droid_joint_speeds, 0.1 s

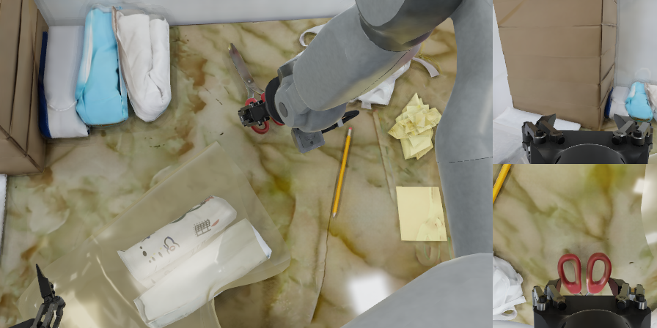R joints 53 71 -149 101 -12 -12 -8, 522 -291 51, 43 -5 -90, 11 99 0, 74. L joints 97 -74 -34 -130 -10 18 1, 420 214 206, 96 -14 -25, -15 -99 -2, 89. Camera 119 -5 1056, 30 -18 -94, -52 -85 0

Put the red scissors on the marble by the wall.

[-0.11, 0.02, 0.02, -0.21, -0.06, 0.07, 0.05, 0.63, 0.00, 0.00, 0.00, 0.00, 0.00, 0.00, 0.00, 0.00]
